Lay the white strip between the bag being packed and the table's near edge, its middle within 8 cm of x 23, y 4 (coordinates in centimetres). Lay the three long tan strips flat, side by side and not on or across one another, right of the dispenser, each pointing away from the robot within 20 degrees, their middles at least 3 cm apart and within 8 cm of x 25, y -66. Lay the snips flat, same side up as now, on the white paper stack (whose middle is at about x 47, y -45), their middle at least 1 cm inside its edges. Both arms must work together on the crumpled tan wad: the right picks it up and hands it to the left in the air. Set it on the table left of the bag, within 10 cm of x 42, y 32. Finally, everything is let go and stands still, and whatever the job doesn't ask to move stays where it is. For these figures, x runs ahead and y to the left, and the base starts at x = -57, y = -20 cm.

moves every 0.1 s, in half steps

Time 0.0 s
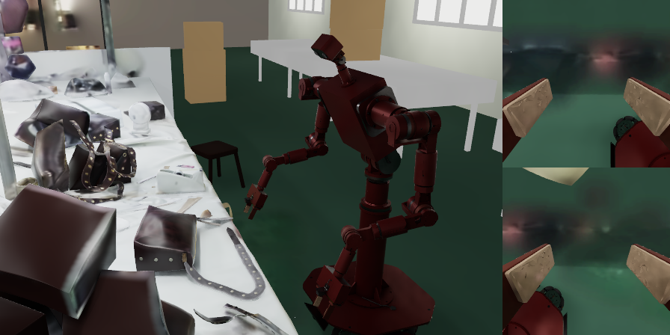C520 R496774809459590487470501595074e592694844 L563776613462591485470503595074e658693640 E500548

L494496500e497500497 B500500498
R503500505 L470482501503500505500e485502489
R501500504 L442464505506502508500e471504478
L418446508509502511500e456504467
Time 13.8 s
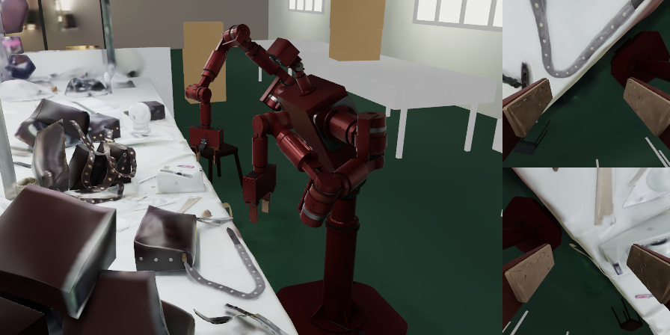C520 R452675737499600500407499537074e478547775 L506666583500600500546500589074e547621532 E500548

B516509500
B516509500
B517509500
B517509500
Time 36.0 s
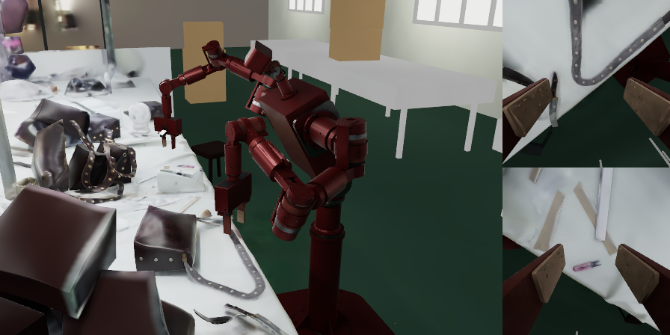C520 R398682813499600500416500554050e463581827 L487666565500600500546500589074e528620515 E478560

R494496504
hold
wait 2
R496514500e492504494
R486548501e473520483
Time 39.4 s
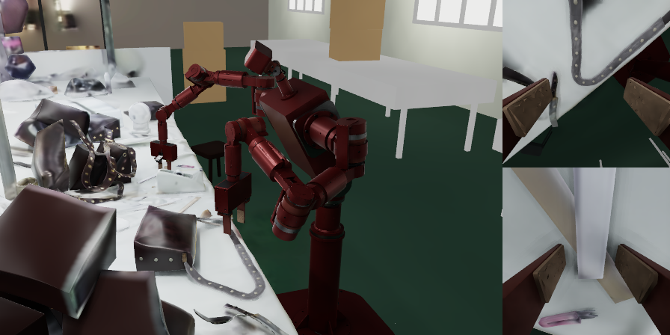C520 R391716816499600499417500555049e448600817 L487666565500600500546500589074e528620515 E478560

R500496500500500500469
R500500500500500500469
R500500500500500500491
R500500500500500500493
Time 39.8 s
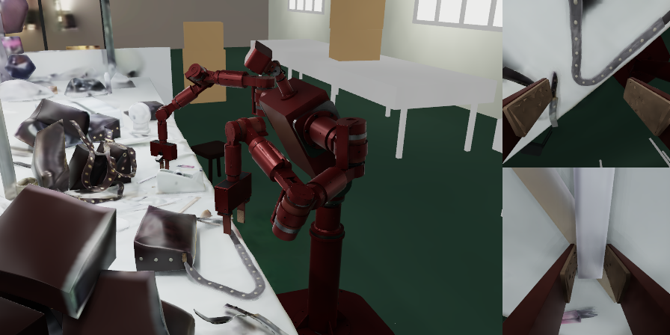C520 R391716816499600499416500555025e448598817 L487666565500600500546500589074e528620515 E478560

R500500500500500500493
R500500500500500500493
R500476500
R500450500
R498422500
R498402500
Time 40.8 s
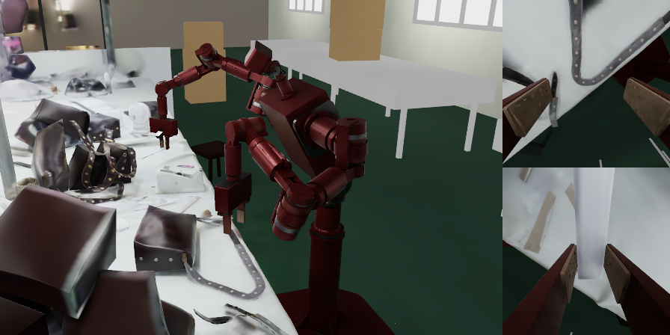C520 R395683814500600499412500547025e458579822 L487666565500600500546500589074e528620515 E478560

R549426472500462502504
R549426472500464502500
R549424472500464500490
R549426474500464500490
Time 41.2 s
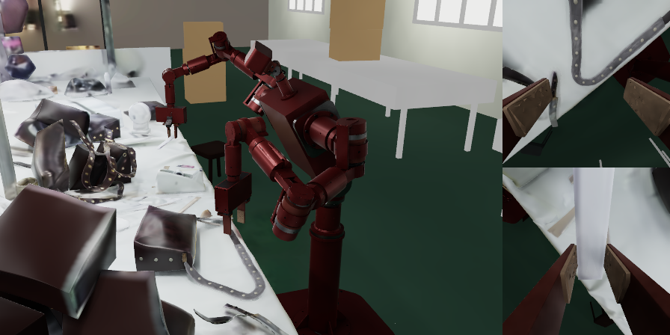C520 R406667807500600499402500520025e469569826 L487666565500600500546500589074e528621515 E478560

R525458485500480502504
R502488496
R500500500500500500490
hold
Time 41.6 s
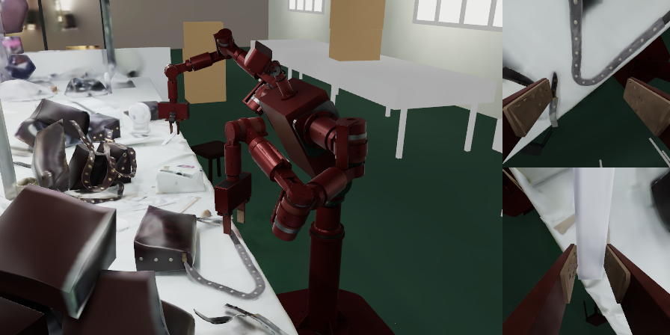C520 R408663806500600499401500514025e472567827 L487666565500600500546500589074e528621515 E478560

R496498494500500500504e496500496
R489492472502498500500e485496485
R482486441508496500490e469490465
R476484409510492502490e454488446
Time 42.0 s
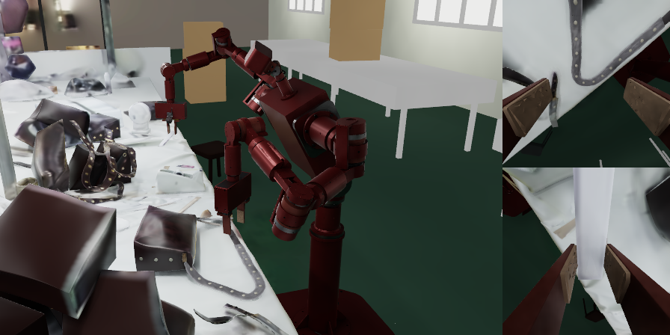C520 R405661798499600503401499513025e468566821 L487666566500600500546500589074e528621515 E478560

R477486381512488502504e443488430
R484488355514488501500e432494413
R495496328512486502490e428500397
R510506309510482502490e427510385
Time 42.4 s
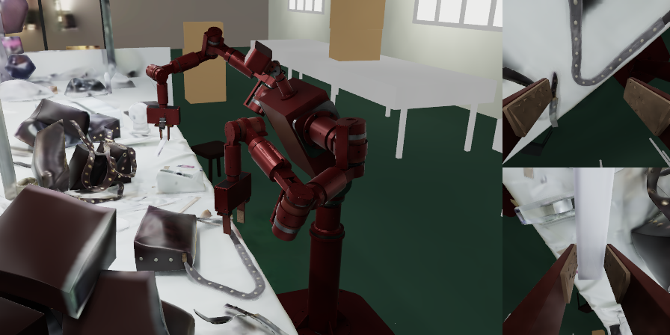C520 R403659764497599512400497504025e454565802 L487666566500600500546500589074e528621515 E478560

R532516297508482502504e431520375
R558524288504482502500e439532368
R582528289500482502490e449542364
R604528296496482500490e461550365
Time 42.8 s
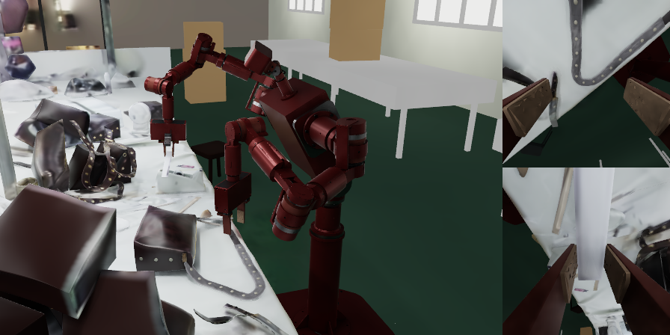C520 R417664718494599513400495493025e442572774 L487666565500600500546500589074e528620515 E478560

R621524309494484496504e473554371
R629518331490486494500e485556378
R630510355488490494490e496554396
R622504381488492494490e503548410
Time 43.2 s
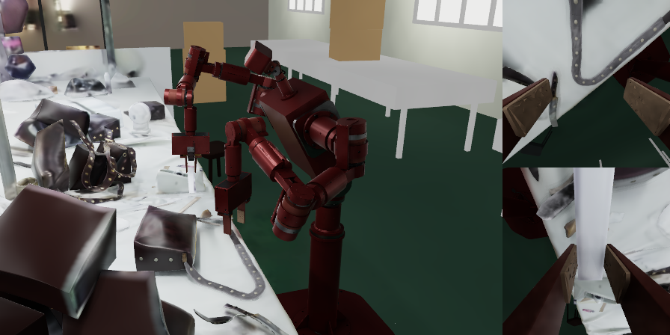C520 R445667683497600505401497485025e439583750 L487666565500600500546500589074e528621514 E478560

R605500408490494494504e507540428
R578496435492496494500e508530448
R545498464496498496490e505518472
R518500487e502506490
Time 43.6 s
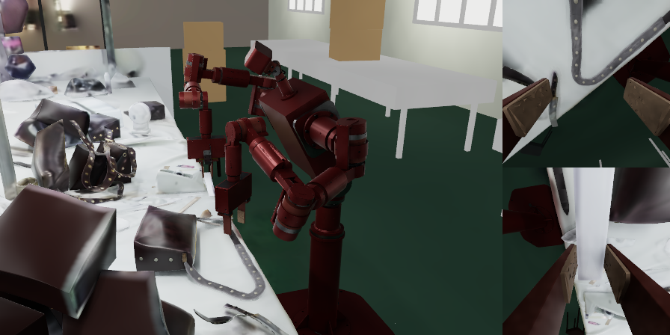C520 R459666670500600500402500482025e440589739 L487666565500600500546500589074e528621514 E478560

R504500498500500500504
hold
R500500500500500500490
hold
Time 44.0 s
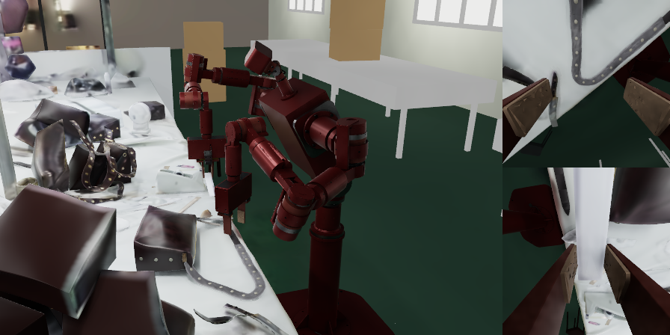C520 R459666670500600500402500482025e440590738 L487666565500600500546500589074e528621514 E478560

R502518488500500498504e500514490
R504566458e507544460
R515618427500500498490e519578425
R531648413502498498490e536600407
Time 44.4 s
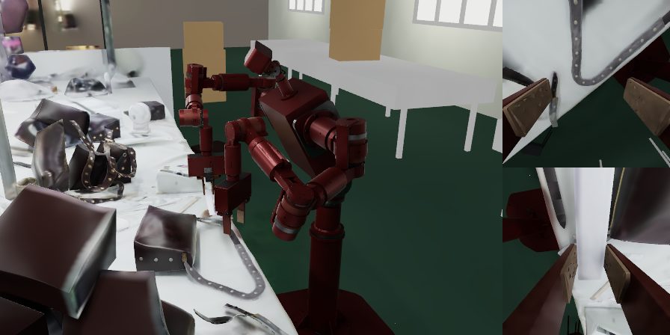C520 R461684659501600500401501483025e443600728 L487666565500600500546500589074e528620515 E478560

R541650414500494500504e550602406
R545624430498494502500e551584426
R534576457500496502490e538552452
R515528483e517520481
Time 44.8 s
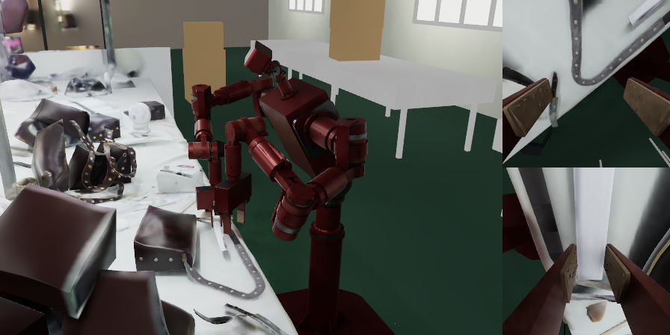C520 R468706647500600500402500480025e452616714 L487666565500600500546500589074e528620514 E478560

R504506498500498500504
hold
R500500500500500500490
hold
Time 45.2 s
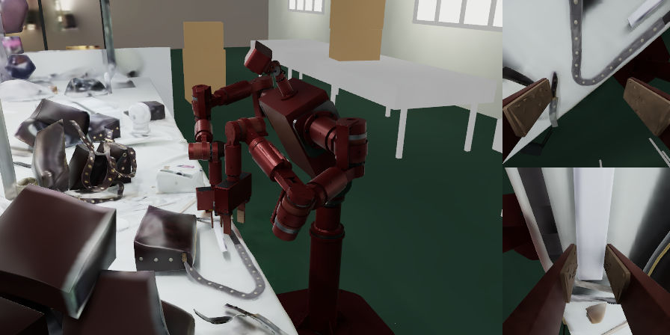C520 R468706647500600500402500480025e452616714 L487666565500600500546500589074e528620514 E478560

R500500500500500500504
R500512500
R500524500500500500490
R500528500
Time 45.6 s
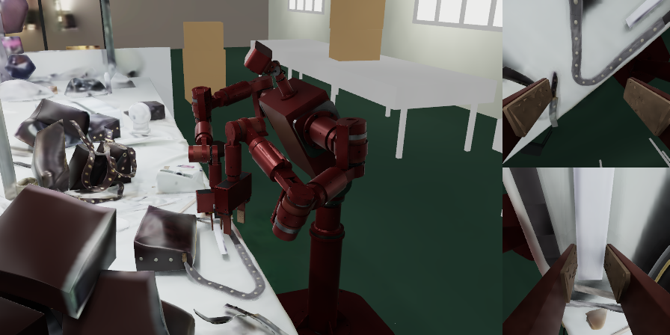C520 R468710647500600500402500480025e452619714 L487666565500600500546500589074e528620514 E478560

R502528500500500500504
R502526500e502540506
R500520500500500500490e502538506
R500514502
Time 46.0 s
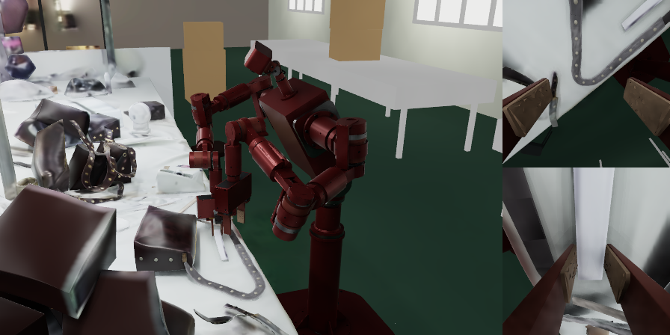C520 R468715647500600500402500479025e453624714 L487666565500600500546500589074e528620514 E478560

R500510500500500498504
R500506500500500500514
R500502500500500500511
hold
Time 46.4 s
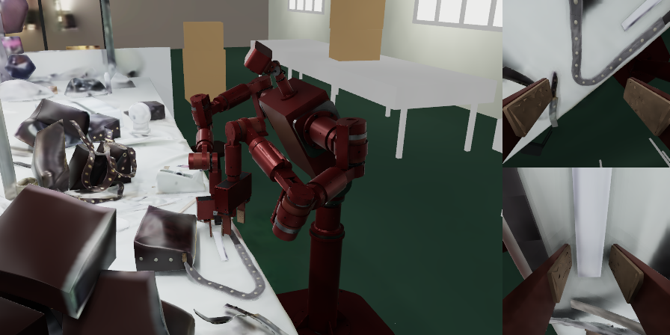C520 R468716647500600500402500479036e453625714 L487666565500600500546500589074e528620514 E478560

hold
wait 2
R500476500
R500450500
R500422500500500500511e488472506
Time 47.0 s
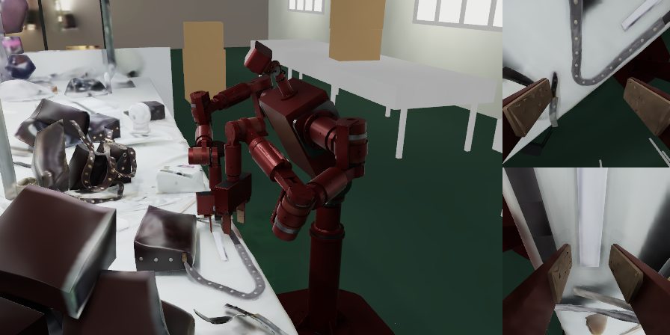C520 R468708647500600500402500479040e452621716 L487666565500600500546500589074e528620514 E478560

R498402500500500500511e488464506
R485414531500518500500
R472430561500534502500
R467436571500536502500
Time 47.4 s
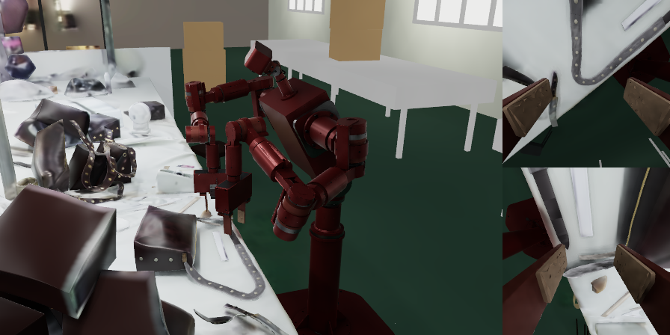C520 R466693653500600500400500492047e446614721 L488666565500600500546500589074e528620514 E478560

R467436571500536500500
R467436571500536500500
R469434571500538500500
R481462541500520500500
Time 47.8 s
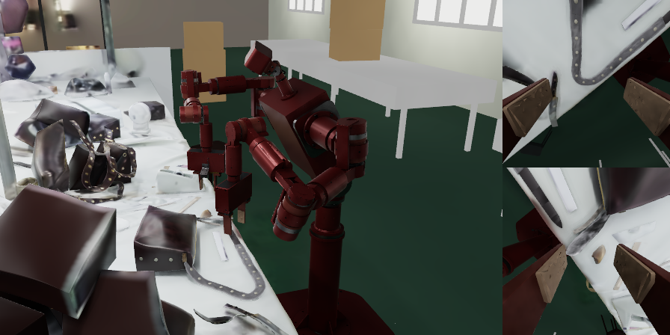C520 R459677669500600500402500522047e438605737 L487666565500600500546500589074e528620514 E478560

R494492508
hold
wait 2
R488508510500502502500e495498514
R462528542500504504500e486492547
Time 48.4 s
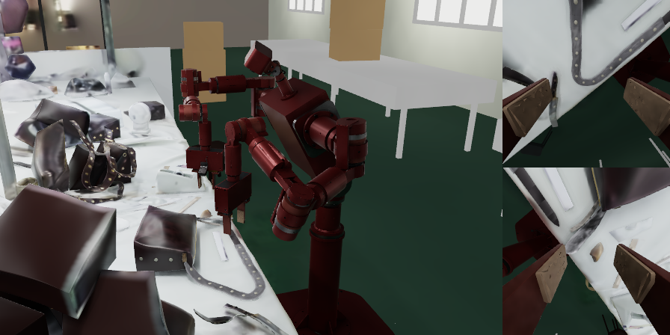C520 R456679672499600500403499524047e437604742 L487666565500600500546500589074e528620514 E478560

R431552581500506504500e475484585
R418566617500510504500e476478617
R425572643500512502500e483474633
R441570656500512498500e495474636
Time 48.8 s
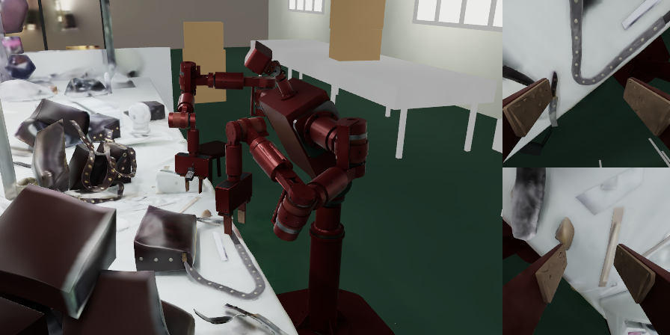C520 R441693698497600500404498529047e433599764 L488666565500600500546500589074e529620514 E478560

R465560649500514496500e506476626
R486544621500514496500e511482598
R497526574500508496500e510490560
R499510528e505496522
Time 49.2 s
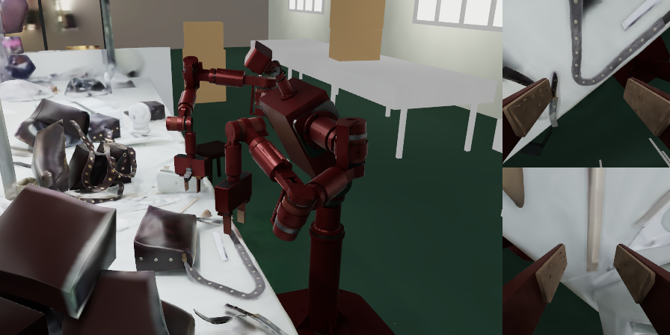C520 R438702720500600500407500537047e435596783 L487666565500600500546500589074e528620514 E478560

R500502504
hold
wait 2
R496528502e498508492
R492580506500502500500e491528476
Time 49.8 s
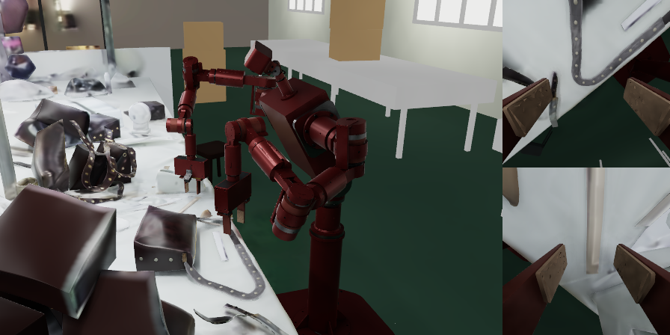C520 R437706720500600499407500537047e434597783 L487666565500600500546500589074e528620515 E478560

R492588510e491532474
R498544506e495516486
R500510502
hold
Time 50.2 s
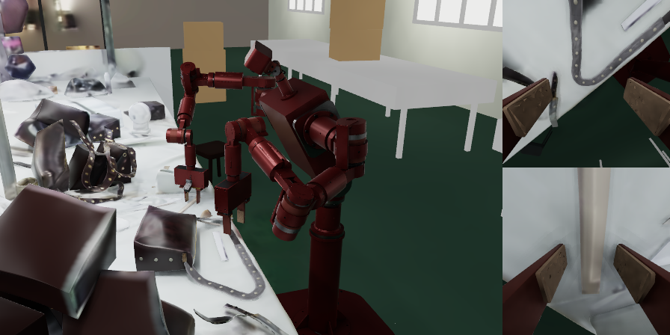C520 R437715722500600500407500537047e433601780 L487666565500600500546500589074e528620515 E478560

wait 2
R500502498
R500504500
R500504500
R500504500
R500506500
R500506498
R500504498
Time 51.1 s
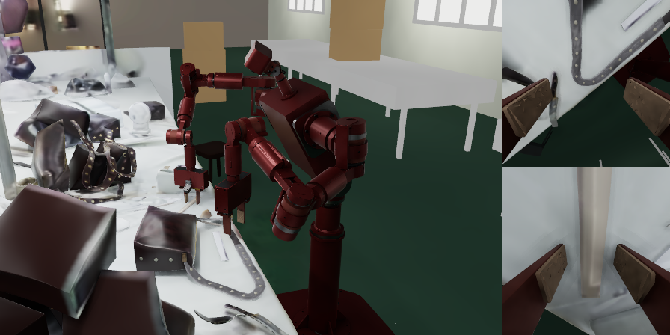C520 R437716721500600500407500537047e433601779 L487666565500600500546500589074e528620515 E478560

R500504500
R500506500
R500500500
R500500500
R500500500
R500498500
hold
R500500500500500500465
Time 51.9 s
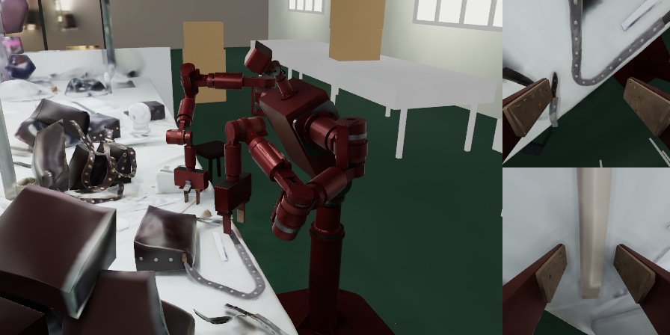C520 R436716721500600500407500538035e433601779 L487666565500600500546500589074e528620515 E478560

R500500500500500500465
R502502500500500500489
R502502500500500500489
R500500500500500500489
R500474500
R500450500
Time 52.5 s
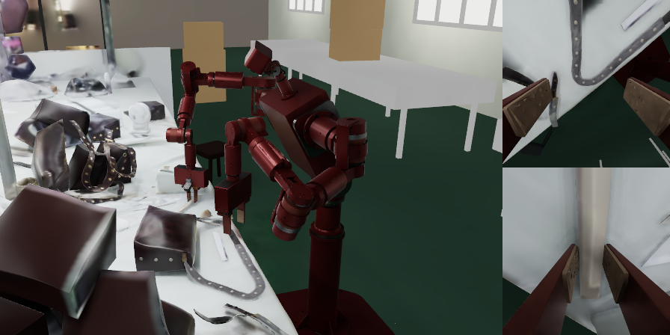C520 R437713722500600500407500538023e434598780 L487666565500600500546500589074e528620515 E478560

R498424500
R498404500
R498396498
R498396498
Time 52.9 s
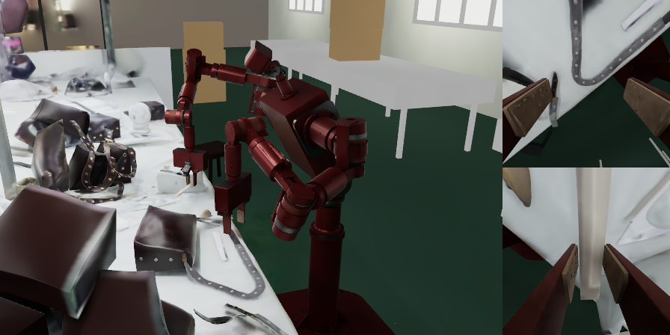C520 R437692722500600500407500538023e437587786 L487666565500600500546500589074e528620514 E478560

R491422530500518500490
R484448563500534500490
R483454571500538502490
R484454571500538502490
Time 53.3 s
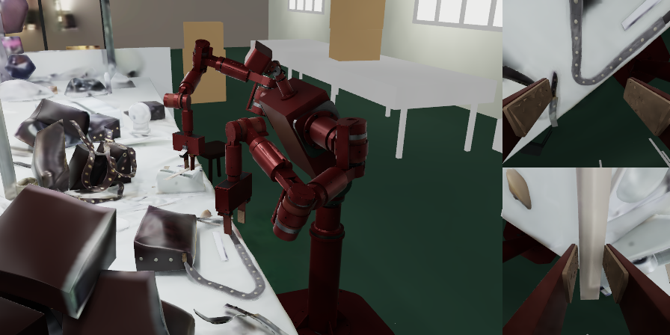C520 R434680733500600500419500558023e443579797 L488666565500600500546500589074e528620514 E478560

R491476540500520500490
R498496508
hold
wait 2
R483500529500510500490e511498522
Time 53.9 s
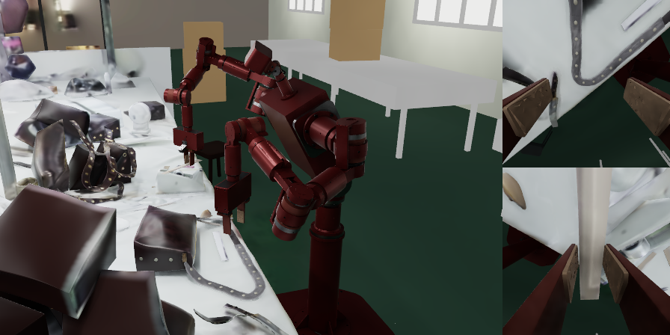C520 R433678738500600500423500564023e448578804 L487666565500600500546500589074e528620515 E478560

R452500604502534502490e543492570
R437502678502558504490e578492615
R453512712500568502490e602502631
R484520693496562498490e601516613
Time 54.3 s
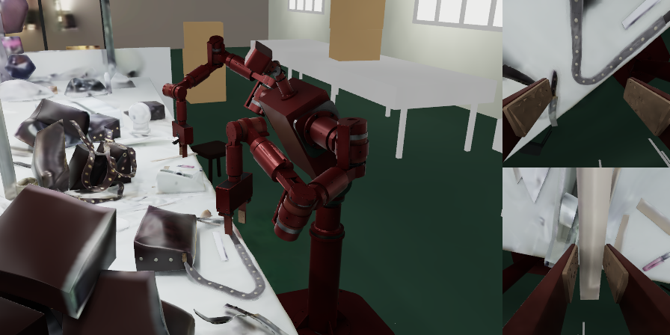C520 R423680774499600501455499589023e461577823 L488666565500600500546500589074e529620514 E478560

R502518624496542498490e570516572
R503508546498516500490e527508527
R500502506
hold
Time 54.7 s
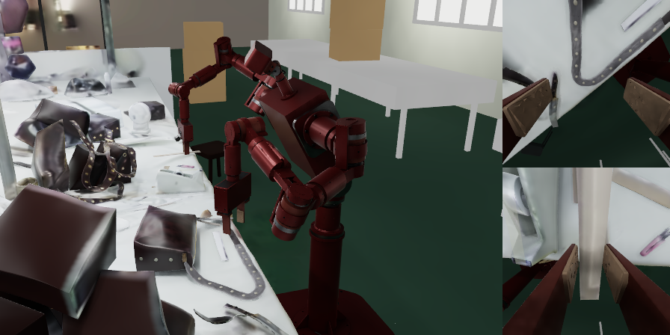C520 R424682787500600499467500594023e470579832 L487666566500600500546500589074e528620515 E478560

hold
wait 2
R496518500e490504494
R490564498502502500490e469518485
R492612498e449536474
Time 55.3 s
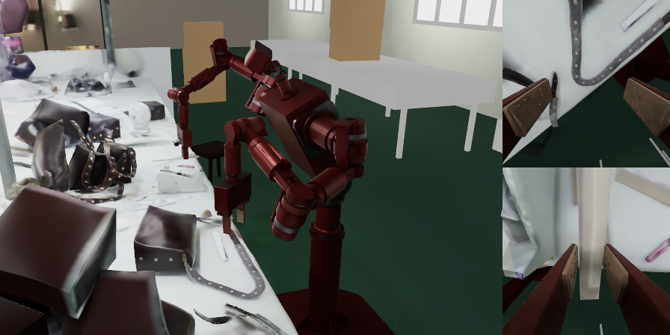C520 R422691786499600499468500595023e466582830 L487666566500600500546500589074e528620515 E478560

R502636500e443548472
R512628502e451550476
R516586501e469536483
R508534500e490514494
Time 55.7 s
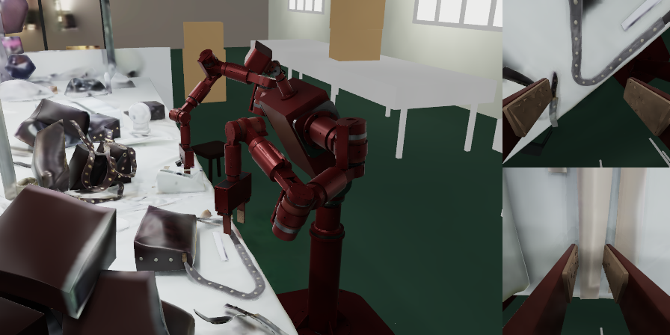C520 R424712786500600500468500595023e457590825 L487666565500600500546500589074e528620515 E478560

R502506500
hold
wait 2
R500508500
R500516502
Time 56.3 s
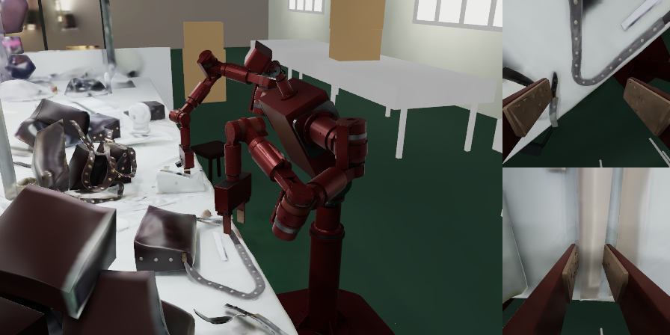C520 R424713786500600500467500595023e457591825 L487666565500600500546500589074e528620515 E478560

R500516502
R500512500
R500506500498500500514
R500502500498500500511
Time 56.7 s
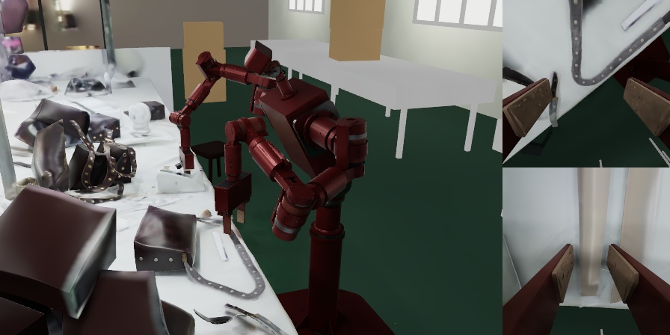C520 R423716786499600500468500595034e456592825 L487666565500600500546500589074e528620514 E478560

hold
hold
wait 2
R502476500
R500450500
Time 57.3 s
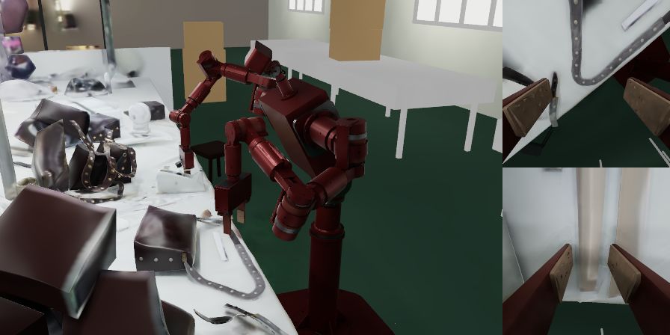C520 R423712786499600500468500595034e458591826 L487666565500600500546500589074e528620514 E478560

R481452515500484500513
R463462527500468500513
R457466532500466500500
R459466534500466500500
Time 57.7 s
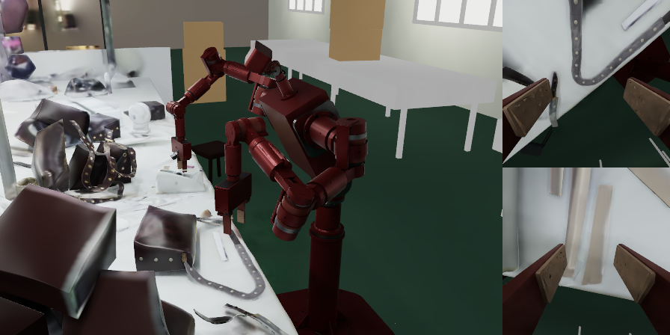C520 R416704792500600500446500584047e461589828 L487666565500600500546500589074e528620514 E478560

R459466534500466500500
R459466532500464500500
R459466532500464500500
R459468534500466500500
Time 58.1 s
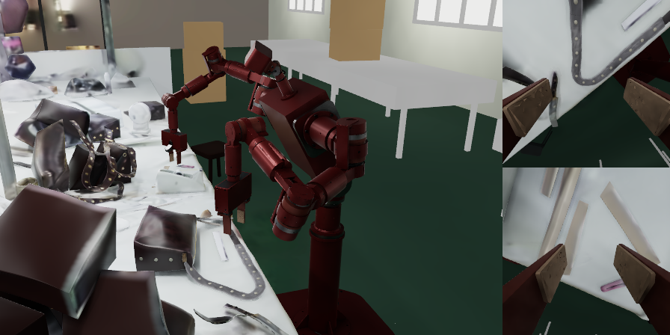C520 R407696799500600500424500565047e462589829 L487666565500600500546500589074e528620514 E478560

R459468534500466500500
R459466532500464500500
R459466532500464500500
R459466532500466500500
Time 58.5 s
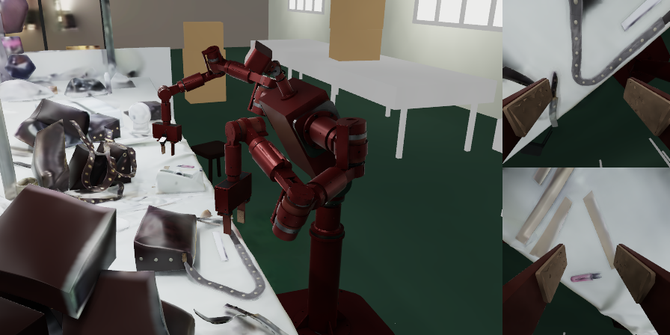C520 R398688807499600500409499541047e461589828 L487666565500600500546500589074e528620514 E478560

R459466532500466500500
R459468534500464500500
R477482519500482500500
R496498502
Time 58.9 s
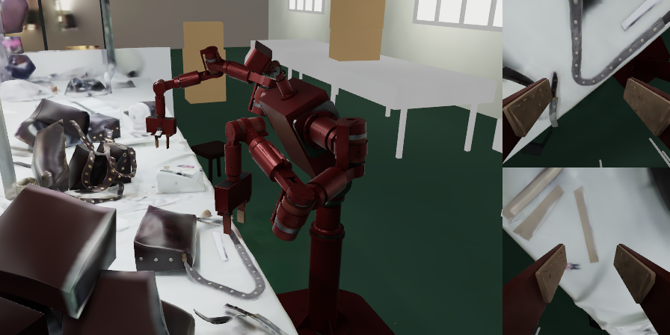C520 R391683812499600500403499523047e458590826 L487666565500600500546500589074e528620514 E478560

hold
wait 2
R498518498498496498500e492506494
R496566494498486498500e477522485
R498616492500478500500e465538475
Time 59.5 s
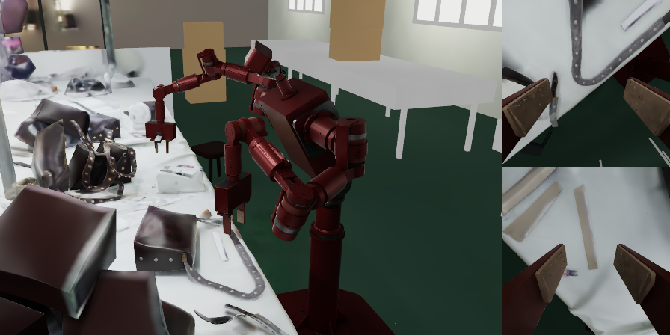C520 R390693811499600499401499516047e456593824 L487666565500600500546500589074e528620515 E478560

R504638498500476500500e461548471
R506628504500478500500e465552471
R508584506502486500500e477538481
R506534504e492516492
